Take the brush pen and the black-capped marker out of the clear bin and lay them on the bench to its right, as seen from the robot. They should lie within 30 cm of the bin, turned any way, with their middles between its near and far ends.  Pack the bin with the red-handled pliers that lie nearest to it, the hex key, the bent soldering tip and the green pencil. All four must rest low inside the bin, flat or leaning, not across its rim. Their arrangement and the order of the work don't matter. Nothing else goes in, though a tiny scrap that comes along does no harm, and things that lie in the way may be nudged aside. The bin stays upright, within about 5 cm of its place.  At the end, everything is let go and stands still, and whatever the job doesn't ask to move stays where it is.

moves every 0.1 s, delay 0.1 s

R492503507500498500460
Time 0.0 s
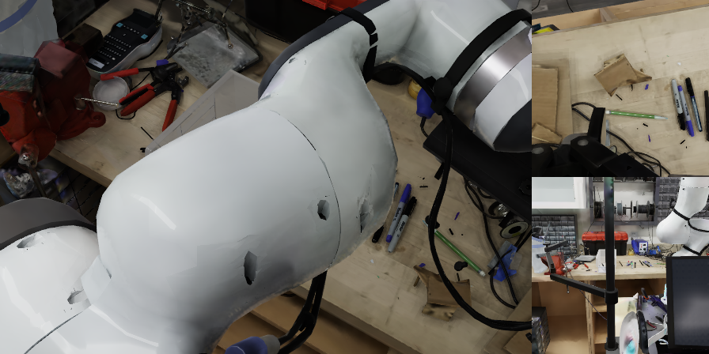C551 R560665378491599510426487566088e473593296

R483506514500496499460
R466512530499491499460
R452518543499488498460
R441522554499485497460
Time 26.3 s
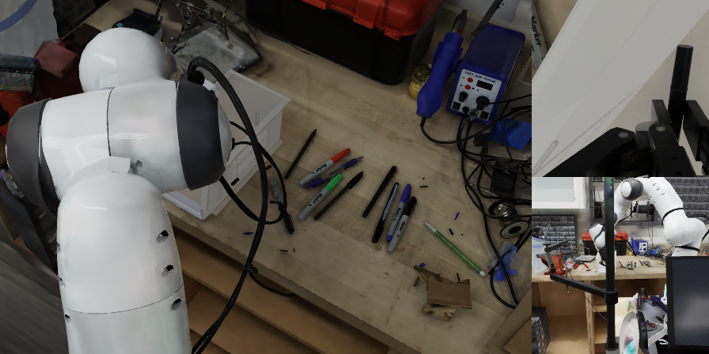C551 R477761461538592500408538499013e463627368

R500501499500499500490
R500501499500499500490
R500501499500499500490
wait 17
R499497498500502498490
R499492497500504496490
R499485496500504496491
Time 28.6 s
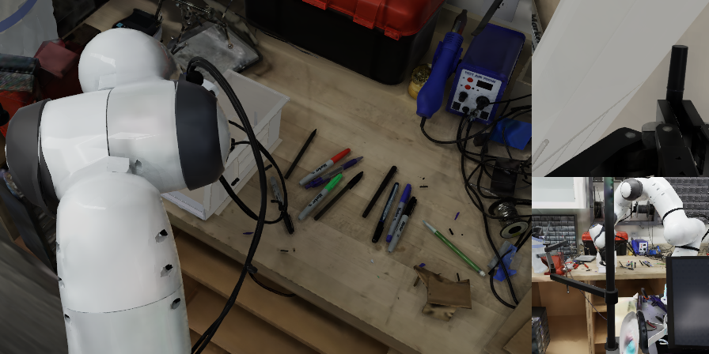C551 R477761461539592500408539498010e462627368

R499477495500504497491
R500468495500504497491
R500459494500505498491
R501446494500505498491
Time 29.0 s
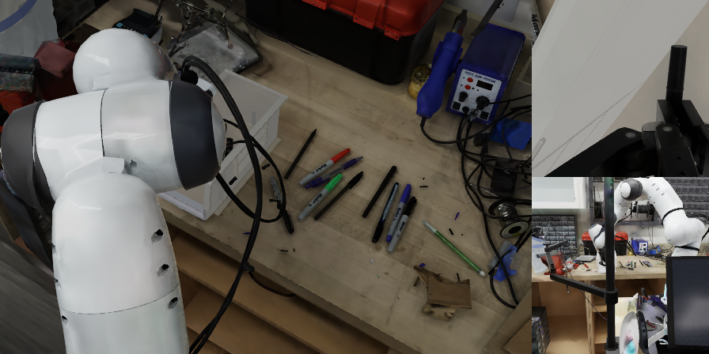C551 R477760460540592500408540497010e461626367

R501437493501504498491
R500423490500504499491
R499414487500503499491
R502401482499501501491
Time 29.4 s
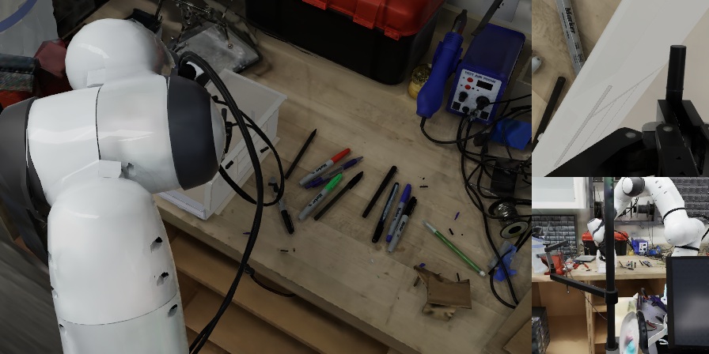C551 R477748462541591500409541499010e462621363

R504392477499499502491
R517394465497490506491
R529399454495482509491
R545419443493472513491
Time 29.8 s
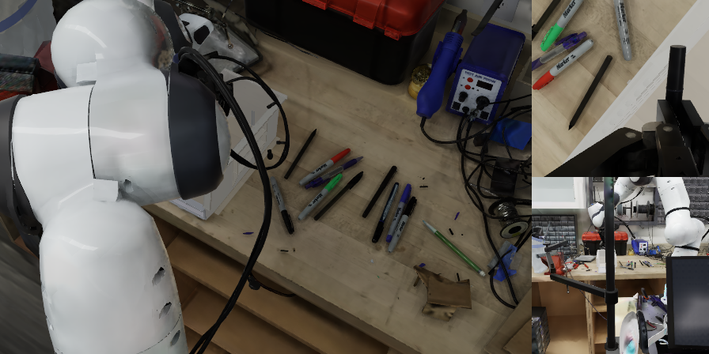C551 R480722460539592502409539491010e465610351

R538444449494477511491
R540458448494474512491
R525471461497479510491
R529475458497474512491
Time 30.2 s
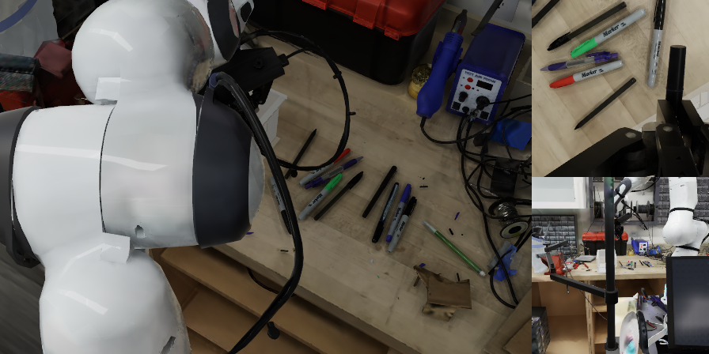C551 R494707448528596502411527463010e472600335

R524478465498479510491
R533475459498474512491
R527476465499478510491
R534485460498474511491
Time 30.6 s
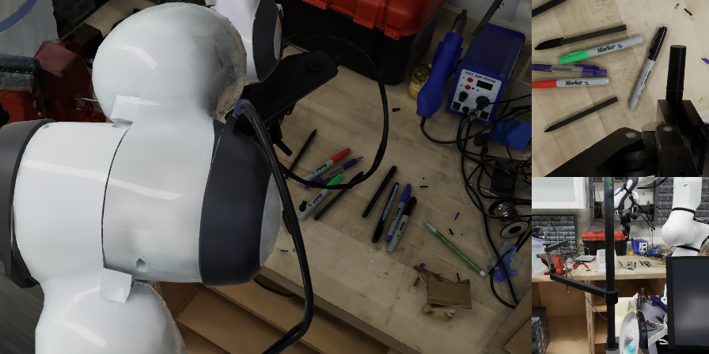C551 R503705439516599502421514440010e475597328

R539495454497470513491
R533522458497474512491
R525544464498481509491
R511565479500489505491
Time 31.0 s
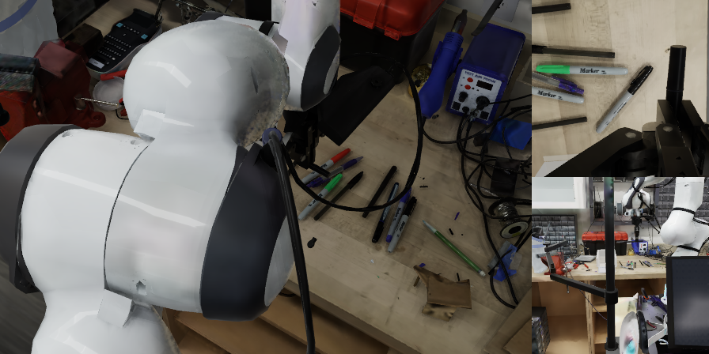C551 R516710427504600500441502420010e478596325

R501579492501495503491
R497580500
R498575504
R499559506
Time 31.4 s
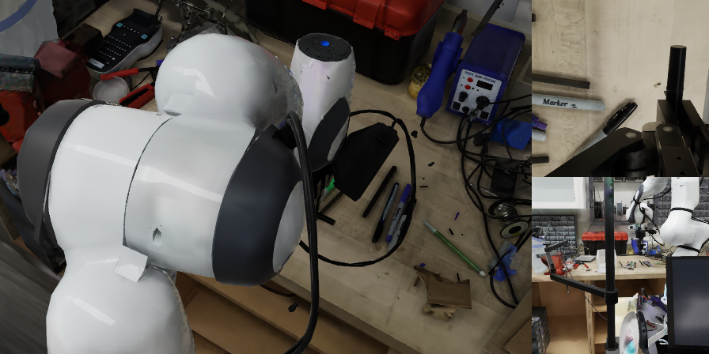C551 R517735422501600499447499415010e480600334

R499546508
R500533508503501501491
R500524509503501501491
R500517510503502501491
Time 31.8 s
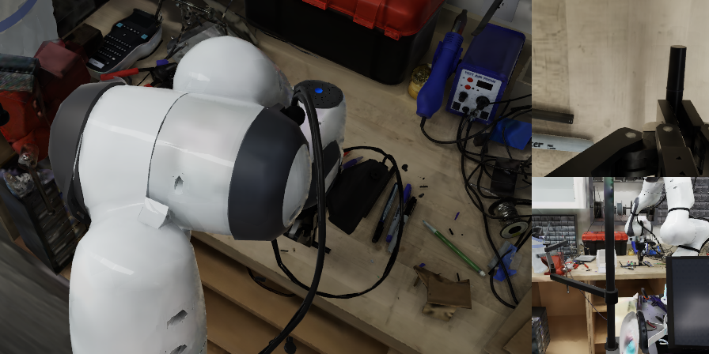C551 R517753421502600498448499415010e481606346

R499513511503502501491
R499509512503502501491
R499506513503502502491
R500500513503502502491
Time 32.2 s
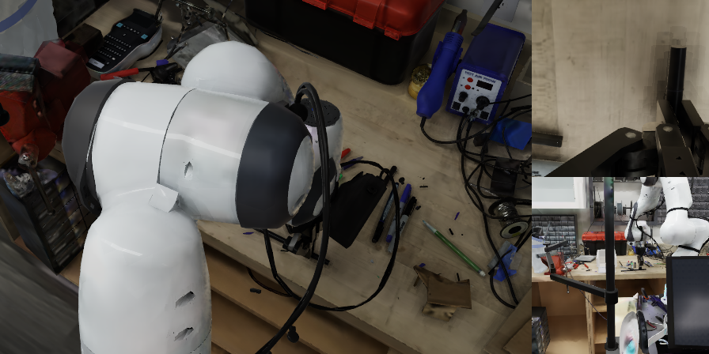C551 R517761420502600498448499415010e482610351

R500496513503502502491
R499494512503502501514
R499494512503502501510
R499494511503502501510
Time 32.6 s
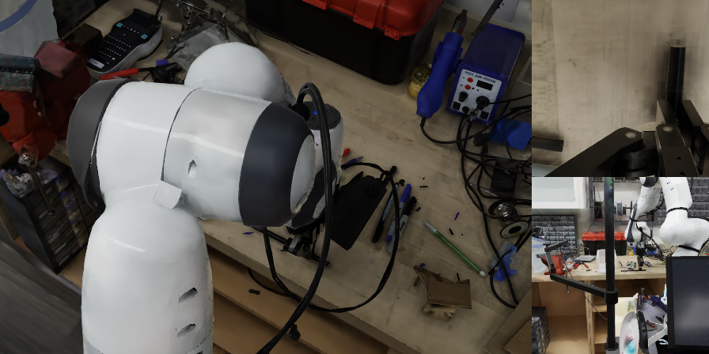C551 R517762421502600498448500415014e483611352

R499493511502502502500
R499492510502502502500
R500493506
R499495502
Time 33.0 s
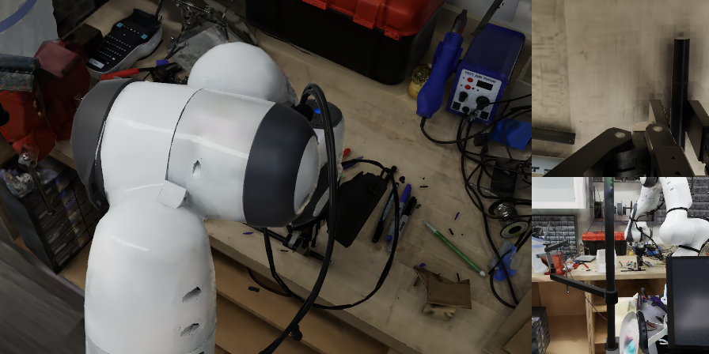C551 R517761423501600500447501415019e484611352

R498496499
R497497498
R497497497
R498497497
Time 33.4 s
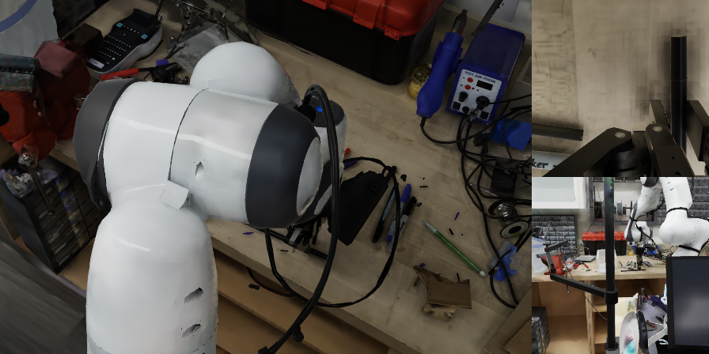C551 R518761424501600501446501416019e484611352

R498497497
R499497497
R499498498
R500499498
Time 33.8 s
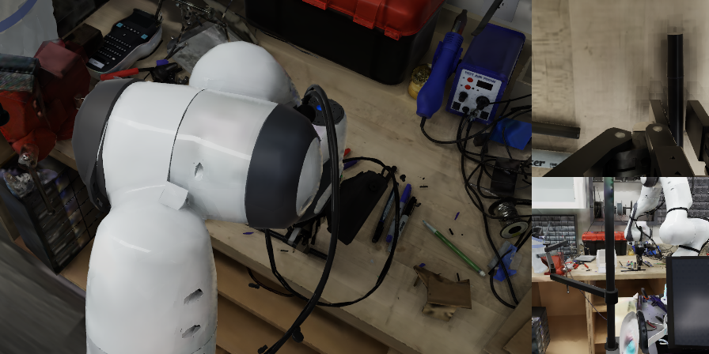C551 R517761424500600500446501416019e484611352

hold
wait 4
R499489496500500499505
R498478494500500499505
R494454494
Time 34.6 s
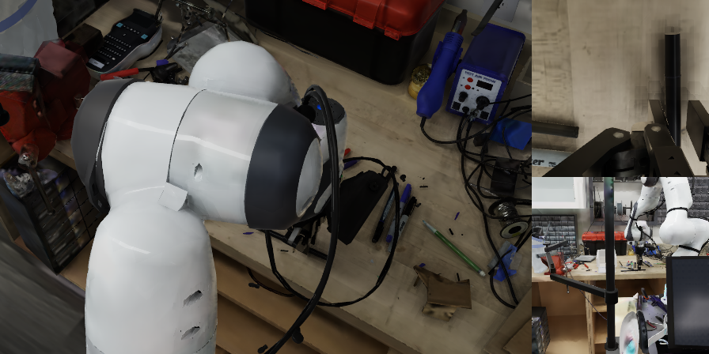C551 R517760424500600500446500416023e484610350

R490434495
R478423508500502499500
R467420520500503499500
R454436538500505499500
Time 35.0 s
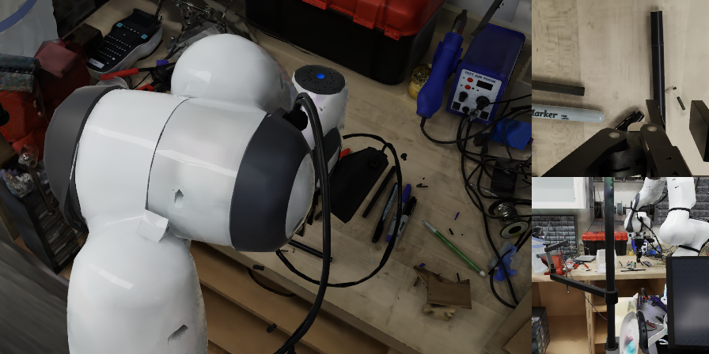C551 R513743425498600501445500416025e481603341

R447454553500506498500
R441476564500507498500
R439492570499507498500
R439502572499508498500
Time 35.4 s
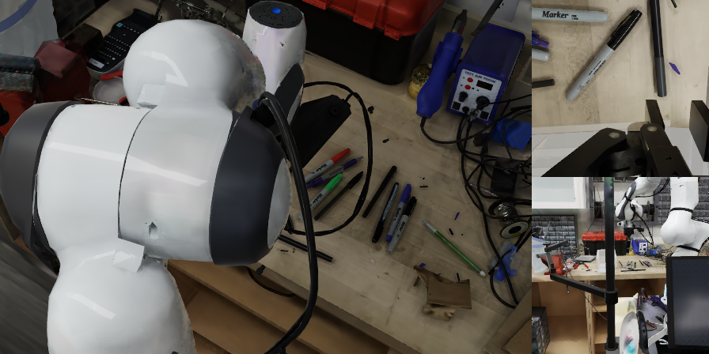C551 R495725437497600503441500419025e476600336

R440507574499508497500
R439509575499508497500
R439509575499508497500
R438509576499509497500
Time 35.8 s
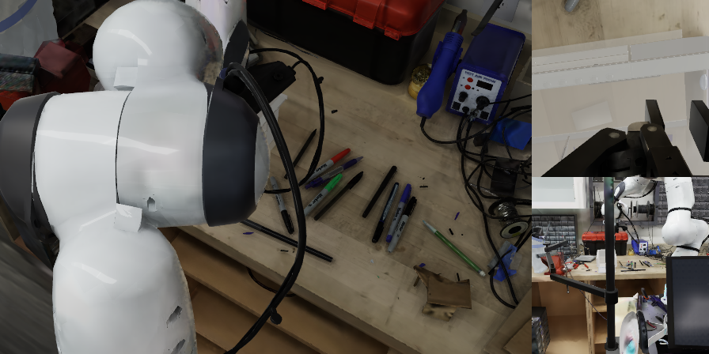C551 R475723455496600503435500424025e472606346

R438509576499509497500
R438517576499509497500
R438525576500508497500
R443545571500507497500
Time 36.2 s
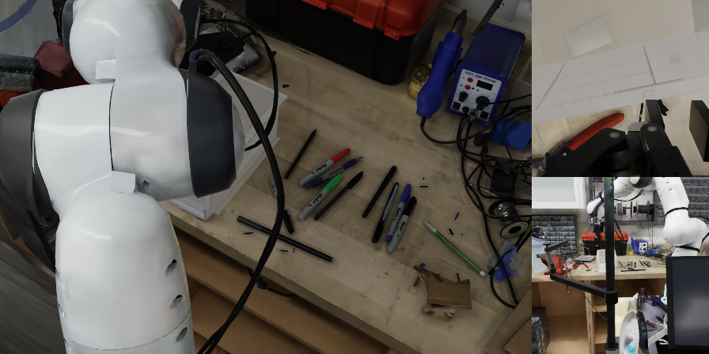C551 R454722473495600504429499430025e466616358

R448563566500507497500
R462581553500506496500
R474592542500504496500
R486582530500503496500
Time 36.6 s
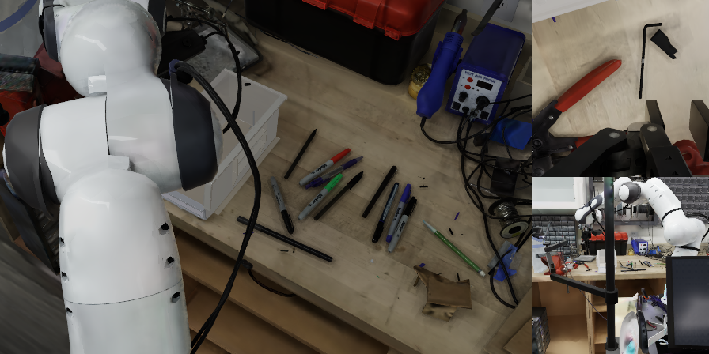C551 R439735487494600503425498434025e460633371

R492568523502502496500
R495543520503501497500
R496524517504501497500
R496513514503501497500
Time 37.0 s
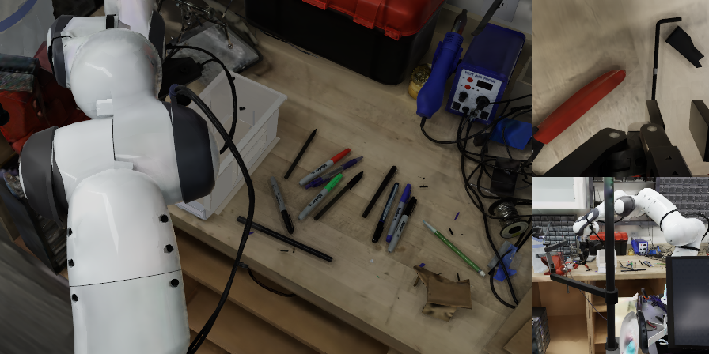C551 R437753491495600501424497435025e458647378

R497510511503501497500
R497512509502500497500
R498515506502500497500
R498515505502500497500
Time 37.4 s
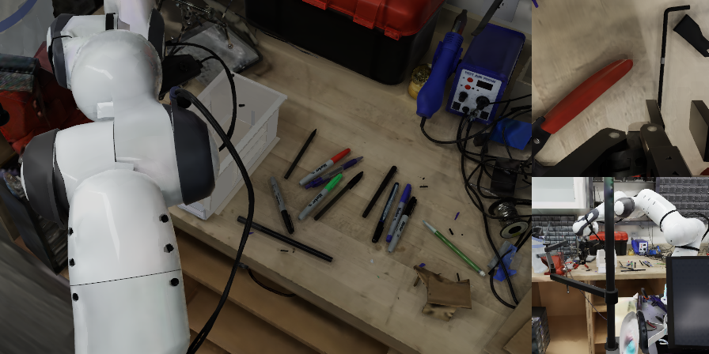C551 R437752493495600503424498435025e458649378

R497511504
R497505504
R499500503
R501497502
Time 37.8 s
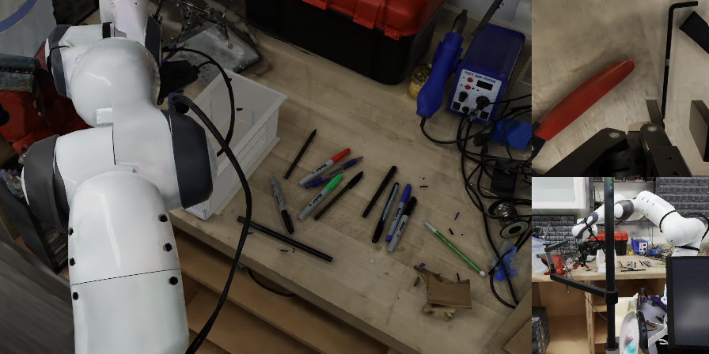C551 R436756494497600504424500435025e457652379

R502497500
R502498499
R503499498
R503500498
R502500498
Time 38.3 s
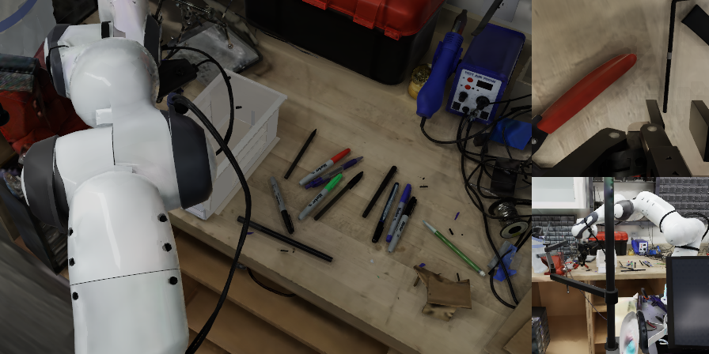C551 R436756494497600505424501435025e457652379

R501500498
R500500498
R500500497
R505503493498500499500
R509507488497500498500
R512510484496499497500
R512509483496499497500
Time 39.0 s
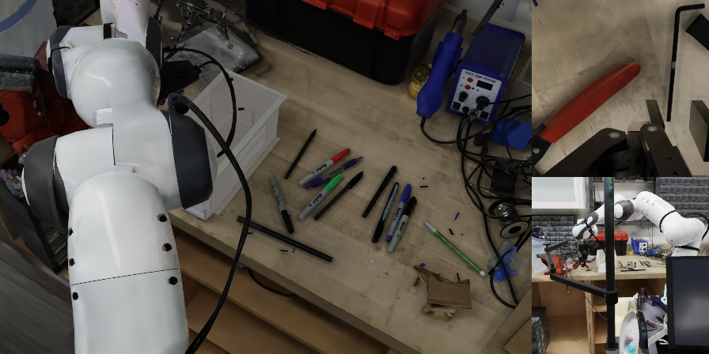C551 R437757493498600504424501436025e457652379

R510506484496499498500
R506505488497499499500
R504504491
R502504494
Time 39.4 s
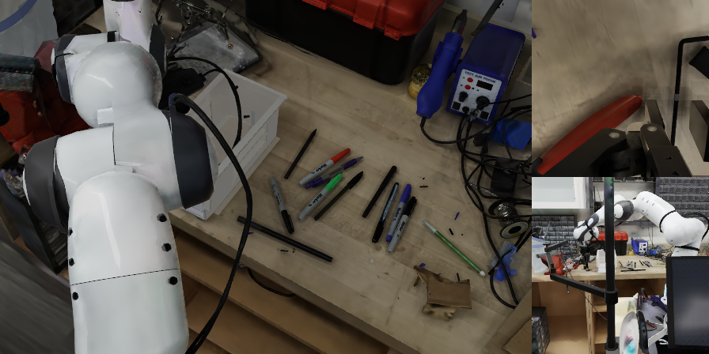C551 R440761490500600501424501436025e457652379

R502505495
R502505495
R501505495
R501505496
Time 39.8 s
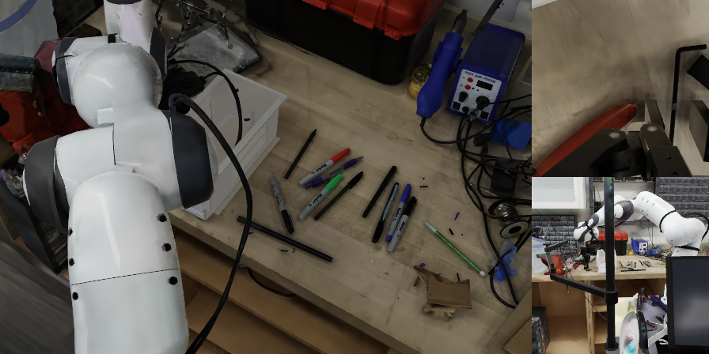C551 R440762489501600500424500436025e457652379

R501504497
R501503497
R501503497
R501503497
R501503497
R501504497
R501504497
R501504497
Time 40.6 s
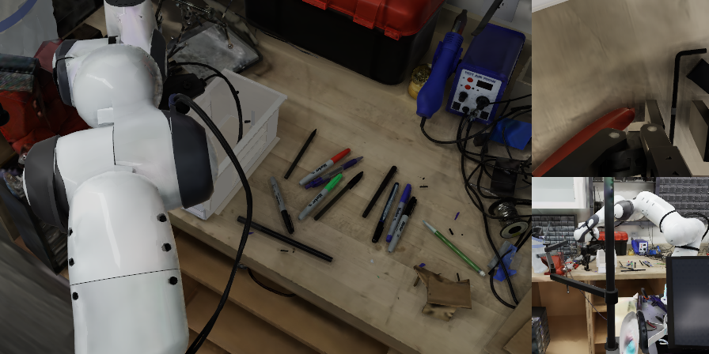C551 R440763489501600500424500436025e457652379

R501504497
R501504497
R501504497
R501503497
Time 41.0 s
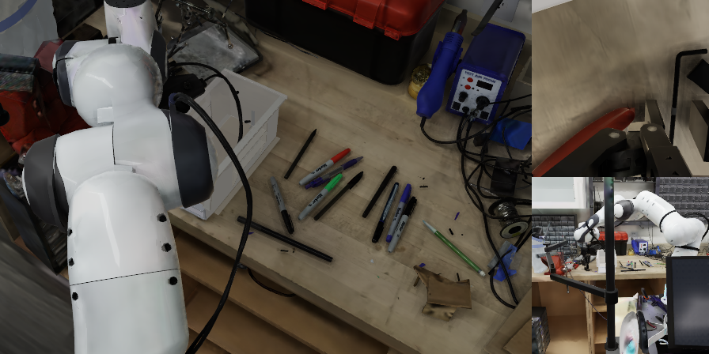C551 R440763489501600500424501435025e458652379

R501503497
R501503497
R501503497
R501503497
R501504497
R501503497
R501503497
R501503497499500500476
R501503497499500500476
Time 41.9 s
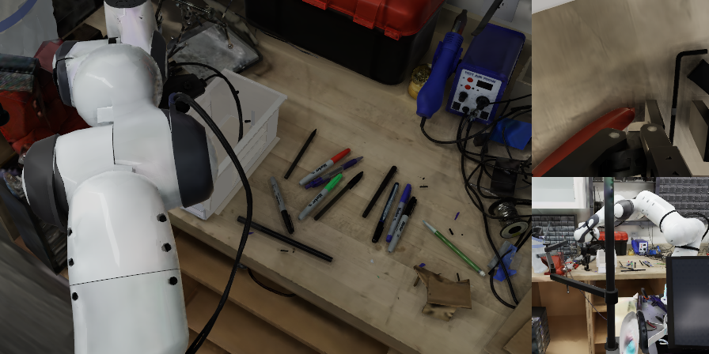C551 R440763489501600501424501435023e458651379

R501504497499500500479
R501504498500500500488
R500501499
hold
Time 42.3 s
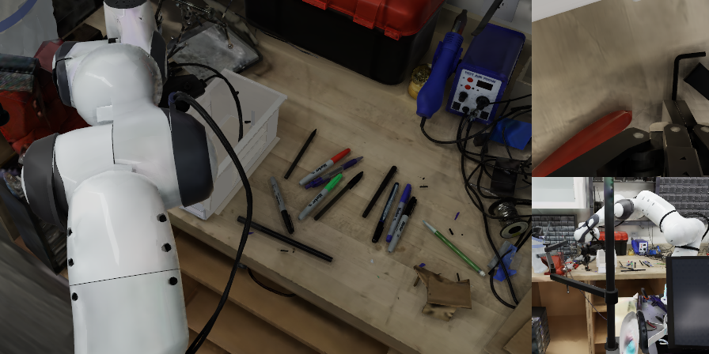C551 R441763488501600500424501435002e458651379

hold
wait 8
R501490497
R501480494
R502456491
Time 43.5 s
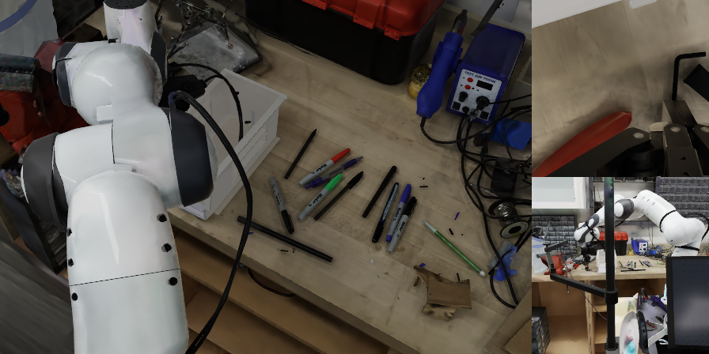C551 R441763488501600500424501435002e458650378

R501433491
R503409494
R506396493
R519396490
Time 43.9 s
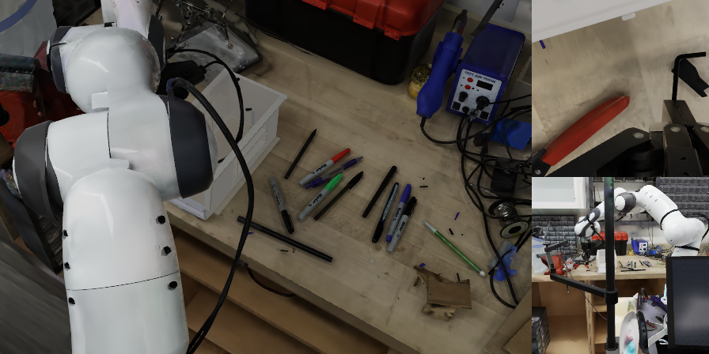C551 R442749487501600501424502434002e459641375

R531402489
R550423490
R564440492
R575465493
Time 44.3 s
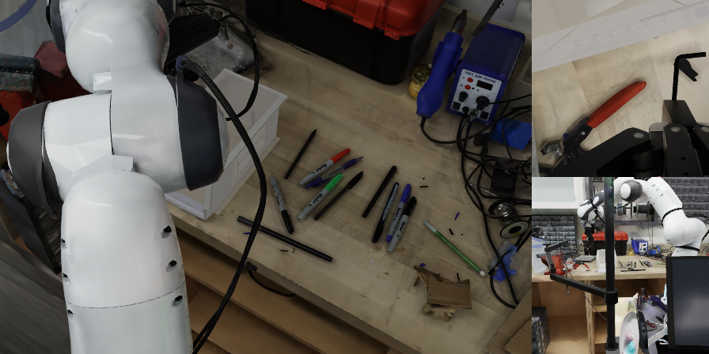C551 R452724486501600501424502435002e463629369

R580483492
R571498491
R560506492
R535510497
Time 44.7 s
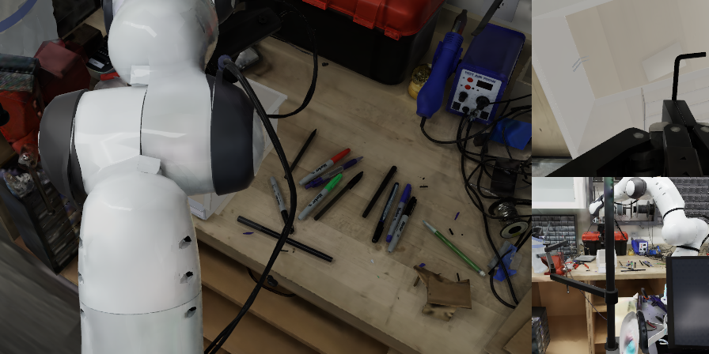C551 R478722483503600499424501435002e471625367

R516513502
R500506507503500502498
R494499510503500502498
R493492512503500502498
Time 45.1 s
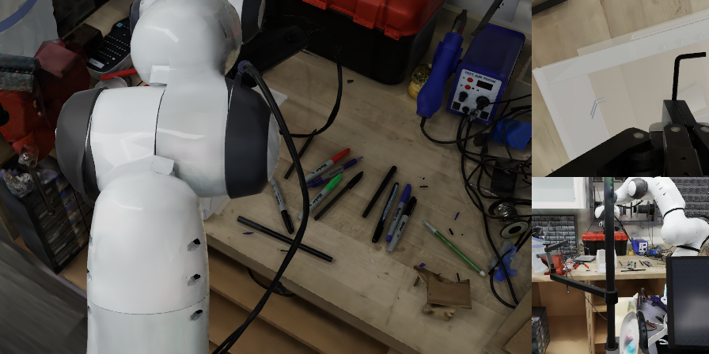C551 R487729479503600497424500434002e475625367

R493488513503501502498
R493488513503501502498
R493488513503501502498
R493488512503501502498
R495490510
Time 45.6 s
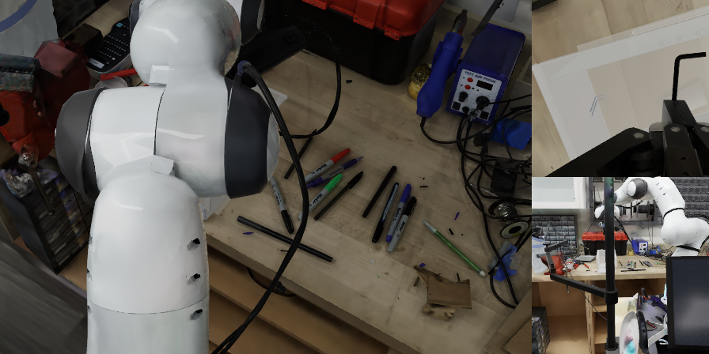C551 R486728480502600499425501434002e475625367

R498494506
R500498502
hold
R501502499
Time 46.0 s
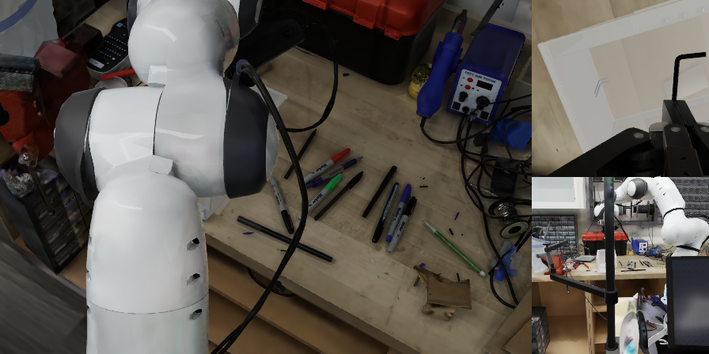C551 R485726483501600501424501435002e474625367

R501502499
R501502499
R500502499
hold
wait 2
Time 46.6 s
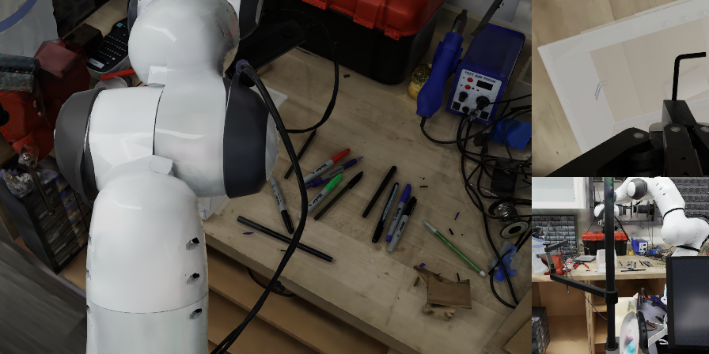C551 R485726483501600501424501435002e474626367

hold
hold
hold
hold
hold
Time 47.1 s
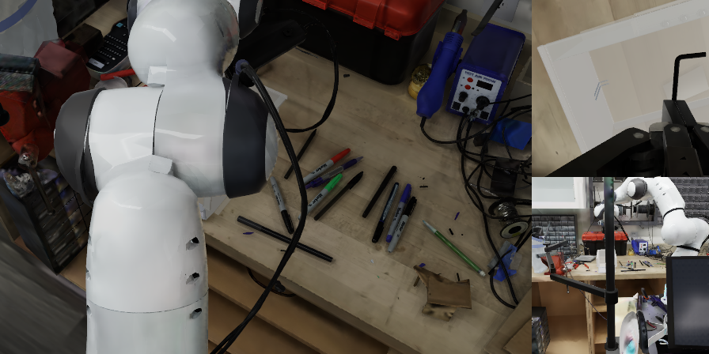C551 R485726482501600500424501435002e474626368

hold
R499513500
R498525501
R497541502
R496552505501499500498
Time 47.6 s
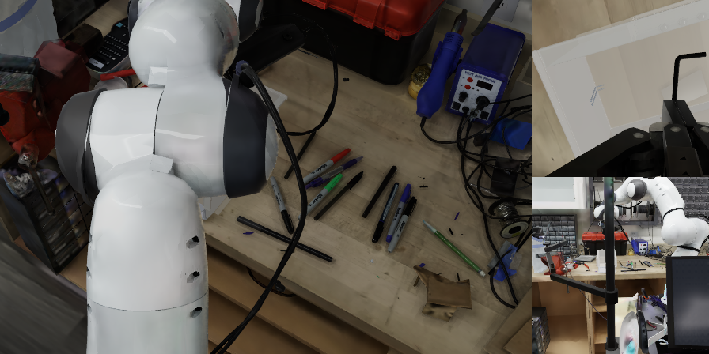C551 R485730482501600498424500435002e474627369

R497556507502498500498
R498556507503497500498
R498548508503496500498
R498540508504496501498
